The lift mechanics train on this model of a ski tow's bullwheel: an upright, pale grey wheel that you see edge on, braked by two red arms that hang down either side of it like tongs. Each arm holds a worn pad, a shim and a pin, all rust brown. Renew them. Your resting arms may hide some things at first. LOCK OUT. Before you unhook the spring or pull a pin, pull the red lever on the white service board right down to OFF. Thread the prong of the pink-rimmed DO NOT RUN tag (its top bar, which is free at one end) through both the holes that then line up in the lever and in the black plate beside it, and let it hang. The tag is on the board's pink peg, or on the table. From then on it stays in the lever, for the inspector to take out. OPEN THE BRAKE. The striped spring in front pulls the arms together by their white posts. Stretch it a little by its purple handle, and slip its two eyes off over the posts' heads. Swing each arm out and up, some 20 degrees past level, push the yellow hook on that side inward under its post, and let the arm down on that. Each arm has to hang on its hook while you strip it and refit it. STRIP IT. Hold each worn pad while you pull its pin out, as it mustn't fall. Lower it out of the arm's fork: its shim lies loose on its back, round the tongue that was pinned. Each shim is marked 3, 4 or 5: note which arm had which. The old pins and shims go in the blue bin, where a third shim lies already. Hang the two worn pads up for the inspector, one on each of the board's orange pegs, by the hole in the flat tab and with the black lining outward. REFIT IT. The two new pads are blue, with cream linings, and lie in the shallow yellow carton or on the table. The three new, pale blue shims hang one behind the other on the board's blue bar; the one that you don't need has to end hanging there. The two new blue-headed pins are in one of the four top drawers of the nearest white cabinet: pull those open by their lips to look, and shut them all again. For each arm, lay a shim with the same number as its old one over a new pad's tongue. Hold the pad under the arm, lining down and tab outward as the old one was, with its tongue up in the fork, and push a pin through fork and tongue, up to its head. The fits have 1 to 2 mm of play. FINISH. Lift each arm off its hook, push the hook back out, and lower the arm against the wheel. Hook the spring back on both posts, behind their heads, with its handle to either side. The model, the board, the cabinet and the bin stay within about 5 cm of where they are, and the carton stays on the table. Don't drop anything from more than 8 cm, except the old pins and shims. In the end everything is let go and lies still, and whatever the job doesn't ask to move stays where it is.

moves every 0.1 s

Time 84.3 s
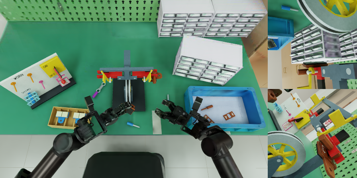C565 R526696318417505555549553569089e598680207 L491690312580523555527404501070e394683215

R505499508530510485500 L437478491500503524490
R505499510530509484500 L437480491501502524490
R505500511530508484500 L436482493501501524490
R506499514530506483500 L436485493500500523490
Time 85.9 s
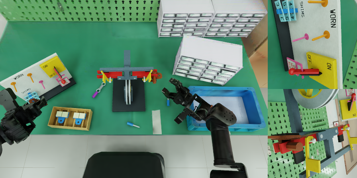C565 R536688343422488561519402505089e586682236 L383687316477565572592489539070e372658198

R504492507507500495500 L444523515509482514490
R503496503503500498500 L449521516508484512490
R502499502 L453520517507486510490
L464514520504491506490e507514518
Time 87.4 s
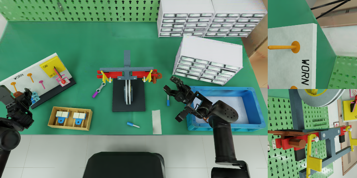C565 R537686345422488561516401500089e587681237 L354697329448549570580500560070e376666206

L496501507499501499490
L496501507
L495500506
L496501505
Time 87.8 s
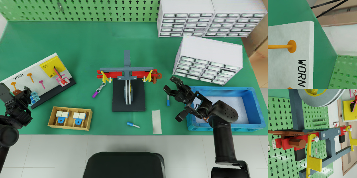C565 R537686345422488561516401500089e587681237 L353697332449550570580499559070e375665209

L496501506
L495500507
L495500507
L495499506
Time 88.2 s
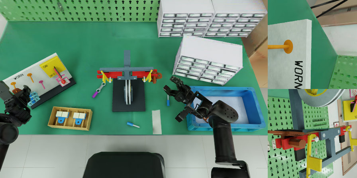C565 R537686345422488561516401500089e587681237 L351698334449550570580500560070e375665211

L495500506
L495500507
L497499505
L497499505
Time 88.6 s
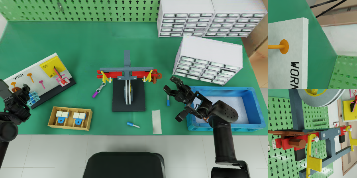C565 R537686345422488561516401500089e587681237 L350698336449550570580500560070e375665213

L496500506
L496499506
L498499503
L499498501
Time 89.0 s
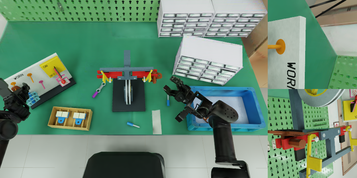C565 R537686345422488561516401500089e587681237 L349698337449550570580500560070e375665214

hold
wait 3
R500500500500500500460 L500499501500500499519
R500501500500500500460 L500499501500500499519
R500501500500500500460 L499499501500500500516
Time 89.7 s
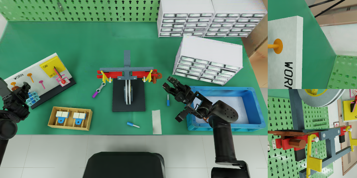C565 R537686345422488561516401500060e587681237 L349698338449550570580499559083e375664214

R500500500500500500470 L500502499500500500505
R500500500500500500482 L506496491
R500500500500500500492 L512491483
L524485477503501498500
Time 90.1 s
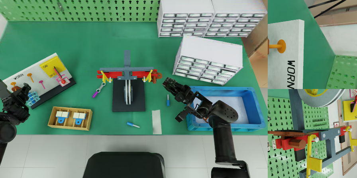C565 R537687345422488561516401500031e587681237 L352694334449549571580498559088e375665210

L532483474506502497500
L546487483517505494500
L555491493527507491500
L565499494531508487500
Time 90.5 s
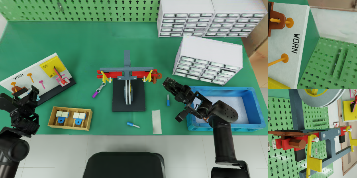C565 R537687345422488561516401500031e587681237 L368687330457533584583479551088e382672198

L569499496533509487500
L571500496530509486500
L569501497528509485500
L568498500523510485500e553526500
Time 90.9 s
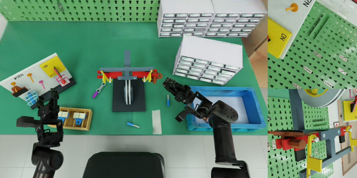C565 R537687345422488561516401500031e587681237 L399683328474492596580443517088e407688190

L568500501516510485500e543518505
L567497501512510485500
L569498501509511485500
L569498501505512485500e513506509
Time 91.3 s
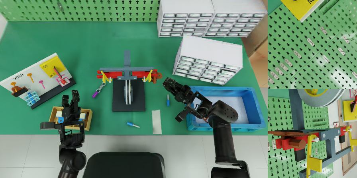C565 R537687345422488561516401500031e587681237 L426682329485479597567426494088e421693192

L569498501503513485500e505504512
L571497501501514486500
L571498501498514485500
L570496501497514485500e507504515
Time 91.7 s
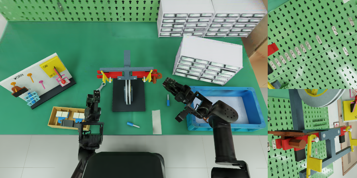C565 R537687345422488561516401500031e587681237 L454682329499482598548414484088e426695196

L569495501496515486500e503504520
L571495501494516487500
L570496500493516487500
L570494500492516486500e510504524
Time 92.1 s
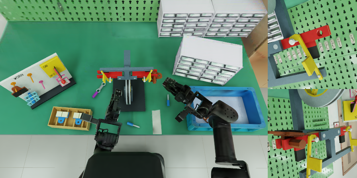C565 R537687345422488561516401500031e587681237 L482681329518490598526404485088e430697203

L569496501491516487500e508503530
L567495501492516489500
L563496500491515489500
L551496500492513491500
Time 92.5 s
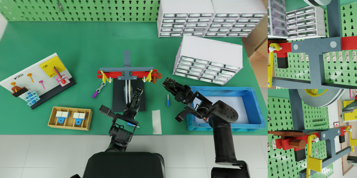C565 R537687345422488561516401500031e587681237 L508680330538498592507400495088e435697212

L541497501494510493500e503499527
L526498501496506496500e494498527
L519497500499505498500
L509499500
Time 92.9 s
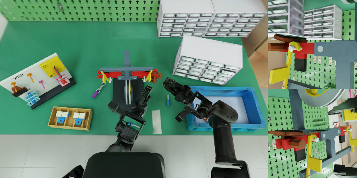C565 R537687345422488561516401500031e587681237 L518680330546500589500400500088e436697220

L503500500
hold
hold
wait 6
R494499505500500502500 L504500506500500500460
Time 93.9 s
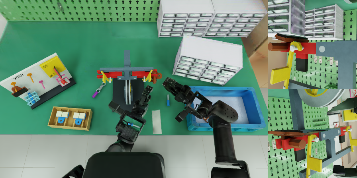C565 R537687345422488561516401500031e587681237 L518680330546500589500400500088e436697220

R488498511501500504500 L507500513500501500460
R481497515501499504500 L509499518500501500460e499495528
R479495516501499503500 L508498522500500501468e498493533
R484495512 L508497516502501502480
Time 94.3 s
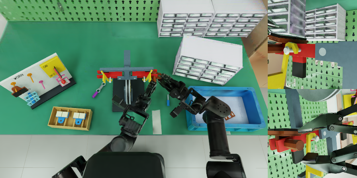C565 R530685350422483560520402499031e583681243 L522680337548500588500400501032e437695229

R490497508 L505498510501500500490
R496499504 L502500504
R498499501 Le495498508
Le494498508
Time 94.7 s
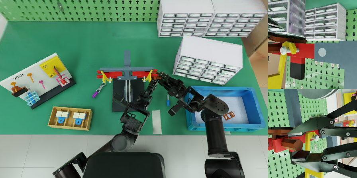C565 R529685352422483560521402499031e582680245 L523680339547500588499400501026e437694232

hold
hold
hold
hold
R499500500500500500469 L499500500500500500474
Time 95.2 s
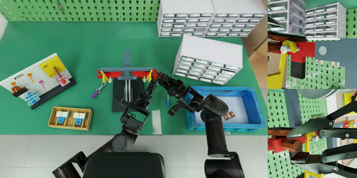C565 R528685352422483560521402499025e581680245 L523680339548500588500400500021e436694233

R499500500500500500469 L500500500500500500474
R500500500500500500481 L500500500500500500485
R500500500500500500495 L500500500500500500486
R500500500500500500495 L500500500500500500486
R500500500500500500495
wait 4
L500500494
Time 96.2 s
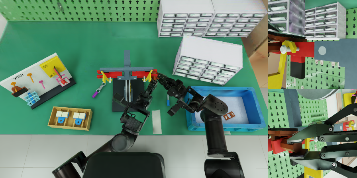C565 R528685352422483560521402499005e581680245 L523680339548500588500400500015e436694233

L500500488
L501500482
L501500480e489500499
L501500479e488499501
